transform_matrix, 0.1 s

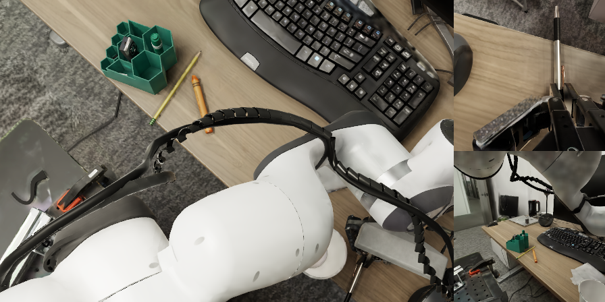R 582 -297 16, -48 -20 -85, -37 93 0, 12. Camera 408 -121 1052, 13 13 -98, 71 -70 0
matrix: -0.791 -0.375 -0.483 0.582 -0.318 0.927 -0.199 -0.297 0.522 -0.004 -0.853 0.016; gripper: 0.012

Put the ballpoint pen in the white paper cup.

matrix: -0.815 -0.391 -0.427 0.597 -0.355 0.920 -0.165 -0.288 0.458 0.018 -0.889 0.055; gripper: 0.000
